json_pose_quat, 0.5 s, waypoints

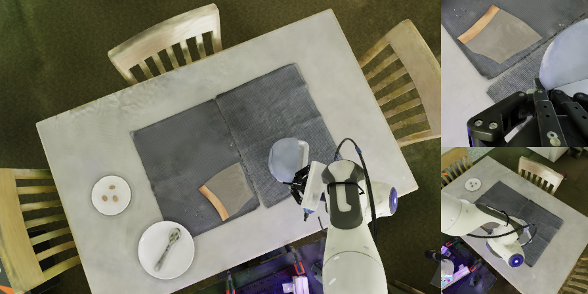R 419 -186 133, 39 52 -76, 78 -63 -3, 5. Camera 451 32 1294, 13 -5 -99, -38 -93 0
{"arm": {"position": [0.419, -0.186, 0.133], "rotation": [0.161, -0.847, -0.401, -0.309], "gripper": 0.005}}

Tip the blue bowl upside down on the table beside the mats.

{"arm": {"position": [0.414, -0.209, 0.121], "rotation": [0.222, -0.800, -0.368, -0.418], "gripper": 0.000}}
